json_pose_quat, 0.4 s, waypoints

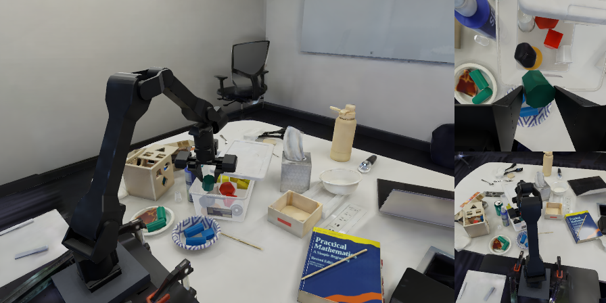R 404 126 166, 13 11 -99, 56 -83 -1, 37. Camera -104 -474 646, 63 64 -44, 70 -72 -3
{"arm": {"position": [0.404, 0.126, 0.166], "rotation": [0.031, -0.953, -0.290, -0.079], "gripper": 0.037}}

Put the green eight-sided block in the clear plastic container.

{"arm": {"position": [0.428, 0.122, 0.166], "rotation": [0.016, -0.954, -0.290, -0.073], "gripper": 0.023}}
